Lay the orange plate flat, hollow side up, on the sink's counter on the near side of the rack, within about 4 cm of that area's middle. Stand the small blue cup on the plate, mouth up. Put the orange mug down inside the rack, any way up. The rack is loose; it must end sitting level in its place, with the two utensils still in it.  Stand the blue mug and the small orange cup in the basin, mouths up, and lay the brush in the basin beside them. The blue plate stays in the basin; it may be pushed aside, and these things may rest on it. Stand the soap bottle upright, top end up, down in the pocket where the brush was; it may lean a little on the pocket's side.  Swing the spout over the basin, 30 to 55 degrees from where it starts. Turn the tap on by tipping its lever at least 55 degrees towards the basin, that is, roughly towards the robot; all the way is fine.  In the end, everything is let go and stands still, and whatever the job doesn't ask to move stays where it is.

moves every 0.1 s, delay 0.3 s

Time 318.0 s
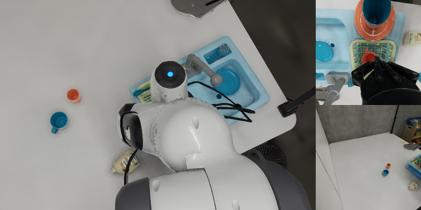C576 R508751309499600499414499449005e517594243

hold
hold
hold
R500501499500500500527
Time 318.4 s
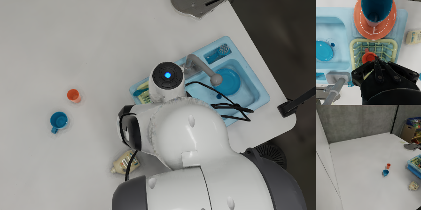C576 R507752310500600500414500449005e516595243

R500501499500500500527
R500501499500500500526
R500499500500500500517
R500497501500500500508
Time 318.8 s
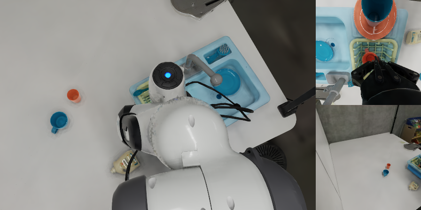C576 R507752310500600500414500449016e516595243

R500496501
R500497500
R500497499
R500497499
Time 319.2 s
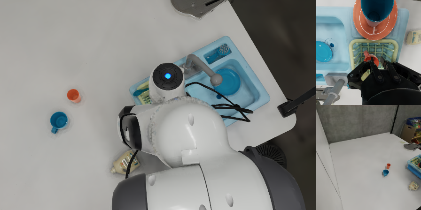C576 R507753310500600500414500449033e516595244

R500497499
R500497499
R500497498
R500498497
R500498495
R500483495500501500500
R499468495
R492453500501503501500
R486444503502504501500
R473453501502505502500
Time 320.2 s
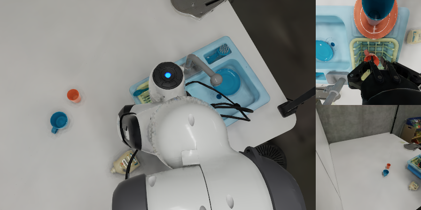C576 R507750311500600501414500450033e516593242

R462466497501506502500
R460480493500505502500
R456493490500505502500
R455500489500505503500
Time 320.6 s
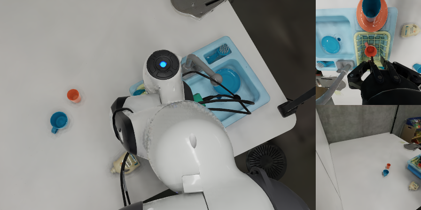C576 R501736316500600505412502453033e514587236

R453503489500505503500
R463503491500504503500
R461506493500504503500
R459508494501505503500
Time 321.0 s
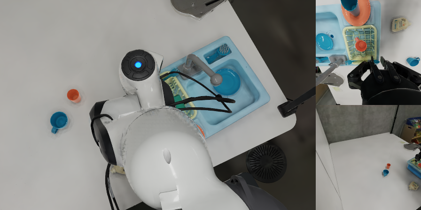C576 R488734314499600506410501456033e510586233

R453511494501505503500
R460512496501504503500
R459514497501504503500
R458515499501504503500
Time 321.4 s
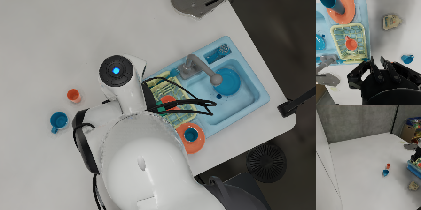C576 R477734311498600506409501459033e506586232

R454517498501505503500
R461516499501504502500
R459516499501504502500
R458517499501504502500
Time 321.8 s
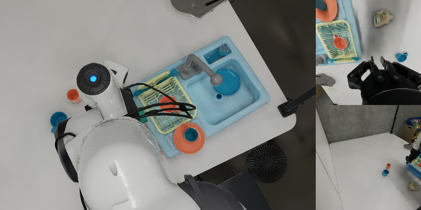C576 R465735309497600507408500462033e500588232

R455517499502505502500
R462516500501504502500
R461517500501504501500
R459517500501504501500
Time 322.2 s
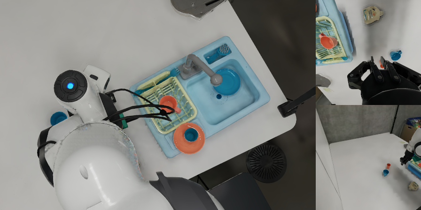C576 R452738306497600508407500464033e495590232

R455518499501505501500
R462517499501504501500
R464518499500504501500
R467517500500503500500
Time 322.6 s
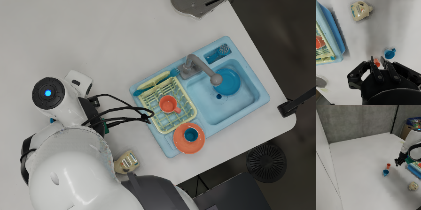C576 R440740305496599510405500467033e488593231

R469516500500503500500
R472515500500503500500
R477515499499503500500
R483513500
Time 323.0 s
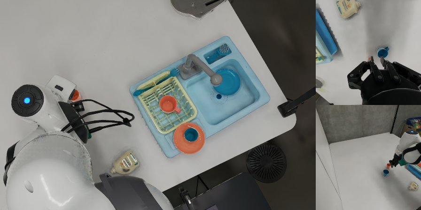C576 R430742304496599512405500469033e482597231

R488514500
R490514500
R491514499
R491515498498502499500
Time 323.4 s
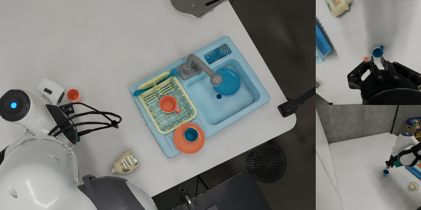C576 R424744303496599513404500471033e479599230

R491515498498502499500
R491514498
R494512498
R496511499
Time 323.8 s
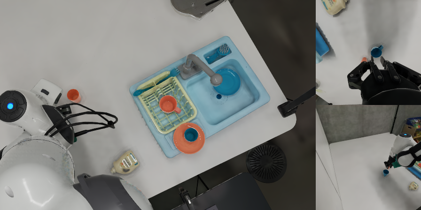C576 R422746303496599513404500471033e477601231

R498509499
R499509499
R499508499
R499508498
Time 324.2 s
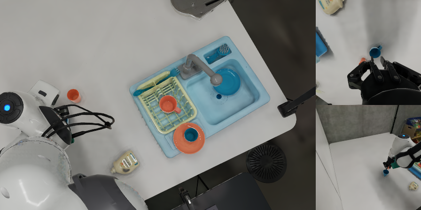C576 R420747303496599513404500471033e476602231

R498508499
R498506499
R499503500
hold
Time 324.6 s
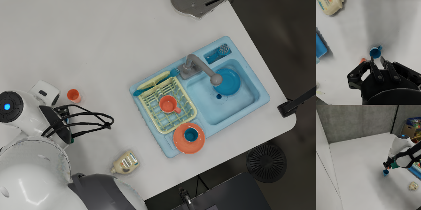C576 R420748302497599512404500473033e475603231

hold
R501498500
hold
hold
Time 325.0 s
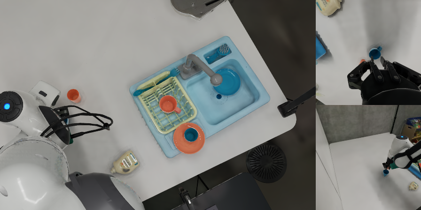C576 R420749303497599511404500473033e475604231

hold
hold
hold
hold
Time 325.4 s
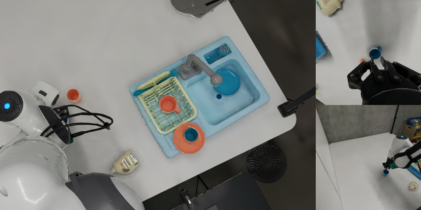C576 R420749303497599511404500473033e475604231

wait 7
R498510504500501500540
R495521509500501500540
R494532510500501500540
R494538511501500500540
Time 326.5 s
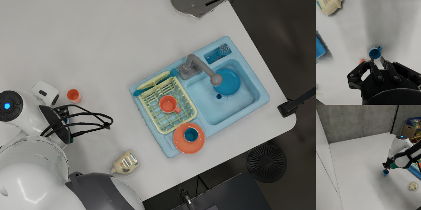C576 R420749303497599511404500473035e474605231

R494536511501500501532
R493533511502500501523
R492528512502500502515
R491525511502500502506
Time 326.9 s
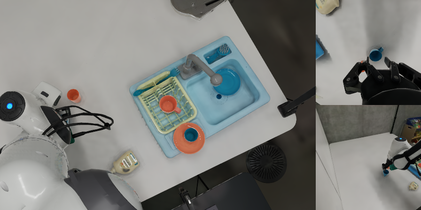C576 R420755303498600510404501473070e473608233

R492522510502500503500
R493521509502500503500
R494520507502500503500
R494519506502500503500
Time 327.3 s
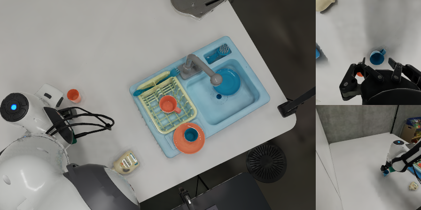C576 R420761303499600509404502473085e471613235

R493519505502500503500
R493516505502500503500
R492514506502500503500
R492511506502500503500
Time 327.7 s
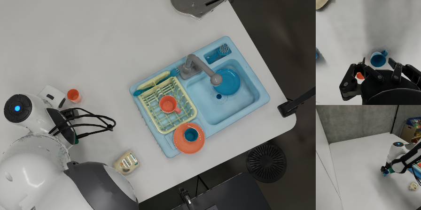C576 R421764303499600510404502473085e471615235

R491510507502500503500
R491509507502500503500
R492509506502500503500
R493509505
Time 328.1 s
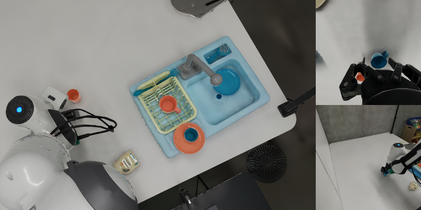C576 R421765303499600510404502473085e470616236

R495507503
R497504502
R498501501
hold
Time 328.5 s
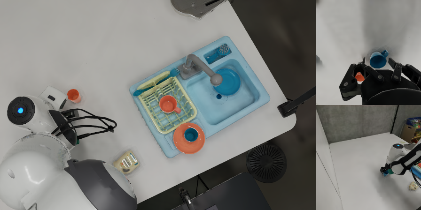C576 R420767304497599511404500473085e470618237

R500498499
R501498499
R502498499
R502498499
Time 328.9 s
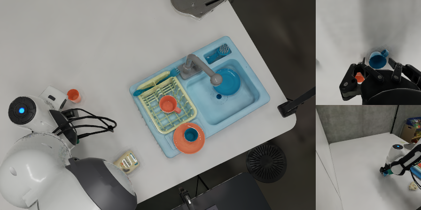C576 R419768305496599512404499473085e470619237

R502498499
R501498498
R501498498
R501498498
R501498498
R501498498
R501498498
R501498498
R501498498
R502499498
R502499498
R502499498
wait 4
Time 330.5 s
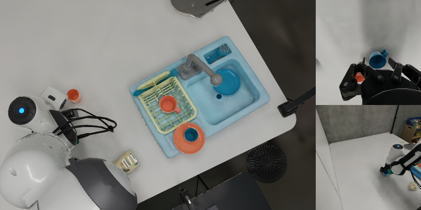C576 R419767305496599511404499473085e470618237

hold
R500501500500500499460
R500501501500500499460
R500501501500500499460
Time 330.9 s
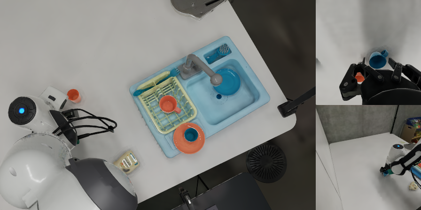C576 R419767305496599511404499473085e470618237

R500501501500500499460
R501501501500500499460
R501501501500500499460
R501501501500500499460
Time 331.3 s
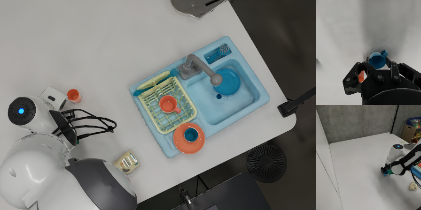C576 R419767304496599511404499473058e470618237

R501501502500500500460
hold
hold
hold
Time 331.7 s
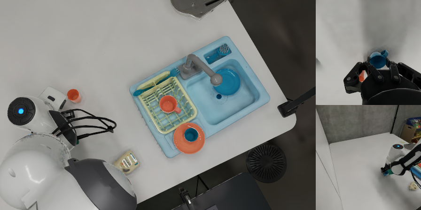C576 R419767304497599511404500473058e470617237

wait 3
R500501500
R501501498
R504489497
R506476495
R520462494
R533451493
R550444490
R561441487500499501490
R569442483
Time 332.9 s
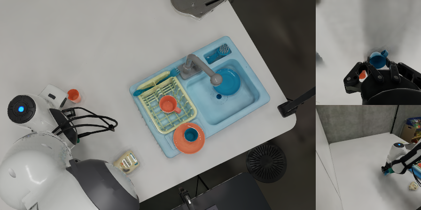C576 R422761306496599512404500473058e473612236

R571443480
R563451479501498502490
R554457480502498503490
R546463482503498504490
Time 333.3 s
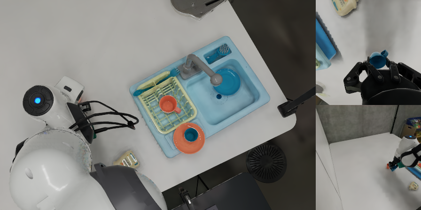C576 R441747306497599511404500474058e483599233

R531472485503498504490
R530474486503499504490
R531475488504499504490
R535473489504499504490
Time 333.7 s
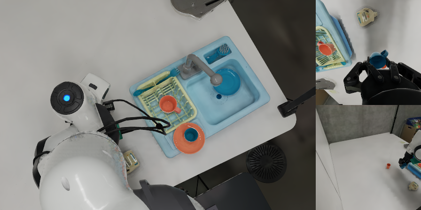C576 R457737303496599511404499473058e494588228

R529476491504500503490
R531476491504500504490
R532475491504500504490
R537475491504500504490
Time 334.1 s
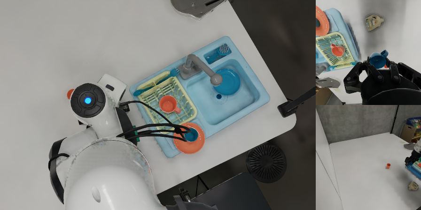C576 R468732301495599511404499472058e502582224

R530478493504500504490
R532478493505500504490
R533479493505500503490
R539479493505501503490
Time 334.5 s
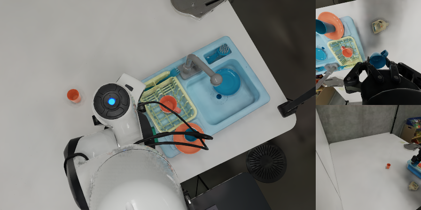C576 R479727300494599512404497473058e508578220

R531481494505501503490
R533482494506501503490
R535483494506500503490
R541483494506501503490
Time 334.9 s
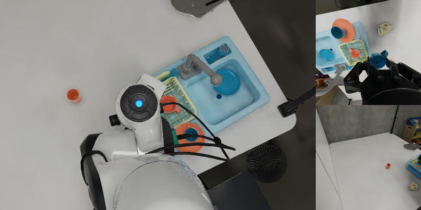C576 R490722299492599513404495473058e514575215

R534485496506501502490
R536486497506501501490
R538488497506501501490
R543488497506501502490
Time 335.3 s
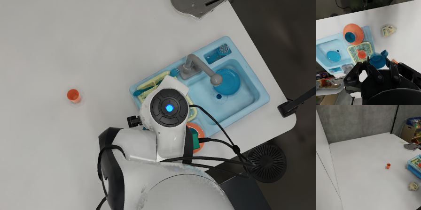C576 R501719297489598515404493474058e518573211

R537490498505501501490
R540492499505501501490
R541494500504502500490
R546496500504502501490
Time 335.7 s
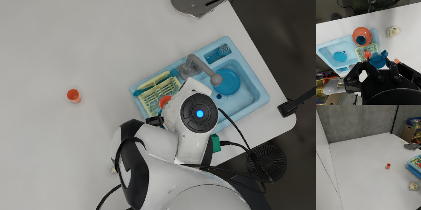C576 R512718297487598517404492475058e520572208

R538497500503502500490
R539500502503502501490
R539504505
R543508508
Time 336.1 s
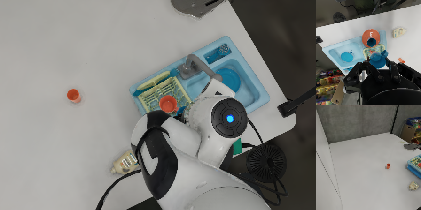C576 R525717297487597520403492476058e523571208

R537509510
R536517515500502499490
R534524520499503498490
R536530523499503498490
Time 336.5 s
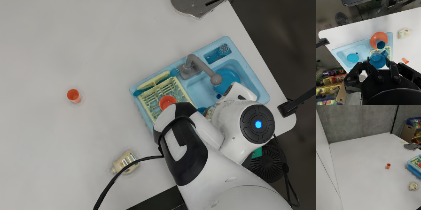C576 R536718297486597521403491477058e525572210

R531528522499502498490
R527533525498502497490
R523537528497502496490
R521542531497502495490
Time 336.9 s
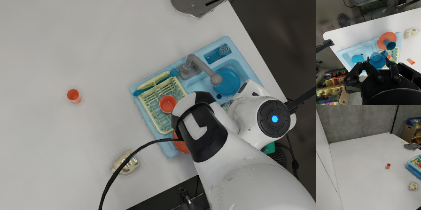C576 R544724300487597520403491478058e527575217

R518537528497502495490
R518540528497502493490
R516541528497503493490
R514539528497503493490
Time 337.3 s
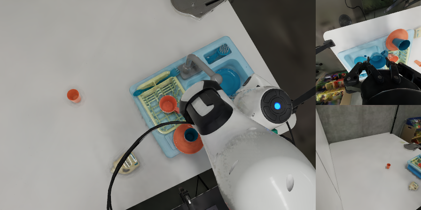C576 R549733305489598517402492479058e529582228

R513538525498503493490
R512535522499503494490
R511531519500503494490
R510521515500503495490
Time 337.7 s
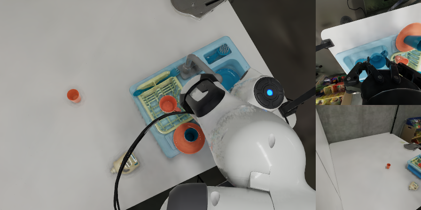C576 R551743310492599512402494480058e529590238

R509518511501503495490
R507515509502502495490
R506514507502502496490
R505513506502502496490
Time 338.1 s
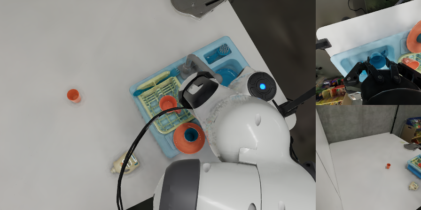C576 R552751313493599510402495481058e528595244

R504513506502502496490
R504513506503502497490
R504513506503502497490
R504511507503502497490
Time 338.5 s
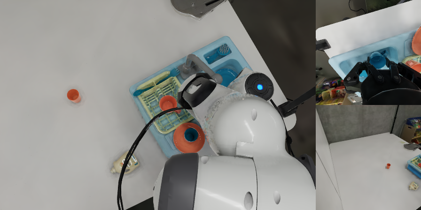C576 R553754312494599509402496481058e529598246

R505507507503502497490
R504505508503502497490
R504503508503502498490
R504502508503502498490
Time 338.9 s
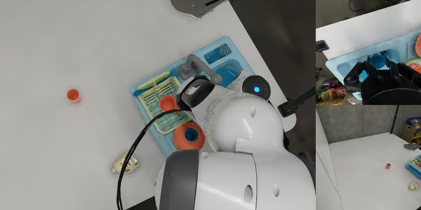C576 R552756312495599509402497481058e529599247

R504503508503502498490
R504503506502502498490
R502503504
R501502502
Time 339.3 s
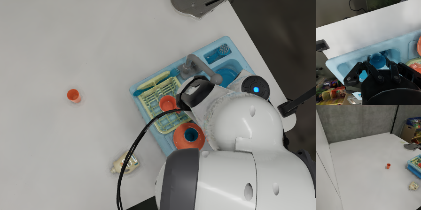C576 R553756313496599510402498481058e529600248

hold
hold
hold
hold
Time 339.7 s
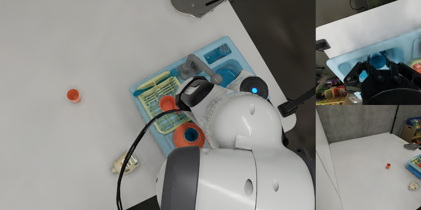C576 R554757314497599511402499482058e529601248

hold
R500499500500500500514
R500499500500500500509
R500499500500500500509
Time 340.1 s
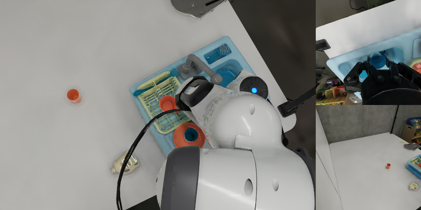C576 R554757314497599512402499482058e529601248

hold
hold
hold
hold
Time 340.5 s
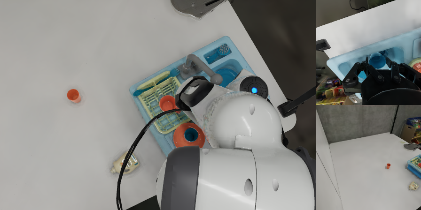C576 R554757314497599512402499482067e529600248

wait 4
R499499498
R499499496
R498486495
R497473493
R491458484502498501500
R485448472504495502500
R473445462505492503500
R464445456506488503500
R457455463504487502500
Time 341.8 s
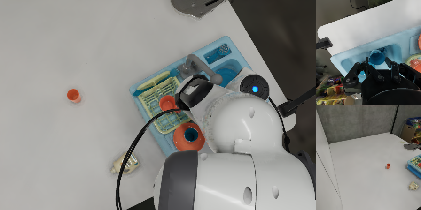C576 R553751314498599514402500482067e528596244

R454465470503488500500
R453474478502489499500
R466484484501491499500
R466489489500492498500
